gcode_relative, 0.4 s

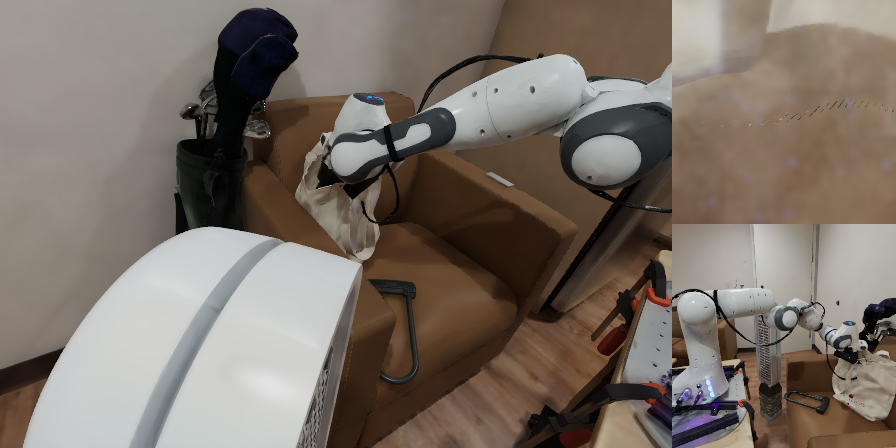R 831 118 -47, 29 11 -95, -30 95 2, 29. Camera 268 662 483, 53 -61 -59, -70 -71 9

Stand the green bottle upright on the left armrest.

G91 G1 X-4.3 Y-11.3 Z29.3 A-0.1 B0.2 C0.1 S0.4
